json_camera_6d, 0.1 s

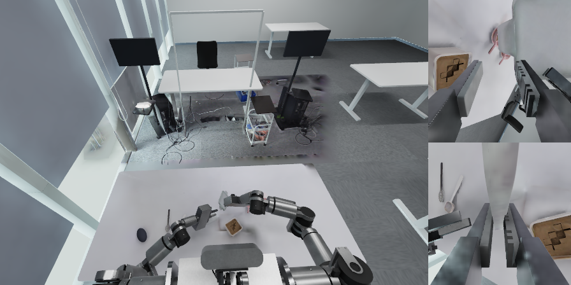R 82 405 1143, -50 46 73, 87 21 46, 7. L 7 452 1144, 72 3 70, 30 -92 -26, 26. Camera 1345, -1 -70 -72
{"right": {"position": [0.082, 0.405, 1.143], "rotation": [-0.055, -0.863, 0.502, 0.865, 0.210, 0.456], "gripper": 0.007}, "left": {"position": [0.007, 0.452, 1.144], "rotation": [-0.631, -0.396, 0.667, 0.297, -0.918, -0.264], "gripper": 0.026}}

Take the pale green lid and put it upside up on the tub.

{"right": {"position": [0.082, 0.405, 1.143], "rotation": [-0.055, -0.863, 0.502, 0.865, 0.210, 0.456], "gripper": 0.000}, "left": {"position": [-0.032, 0.483, 1.173], "rotation": [-0.582, -0.603, 0.546, 0.513, -0.793, -0.329], "gripper": 0.026}}
